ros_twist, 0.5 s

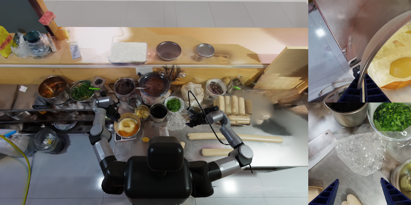R 430 -261 171, 31 47 -83, 81 -59 -4, 69. L 459 318 78, -8 -23 -97, -33 -91 25, 5. Camera -88 37 1372, 49 -2 -87, 0 -100 2

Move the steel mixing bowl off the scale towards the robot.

right_twist: {linear: {x: 0.000, y: 0.000, z: 0.000}, angular: {x: 0.00, y: 0.00, z: 0.00}}
right_gripper: {position: 0.069}
left_twist: {linear: {x: -0.090, y: -0.001, z: 0.036}, angular: {x: 0.00, y: 0.00, z: 0.00}}
left_gripper: {position: 0.000}
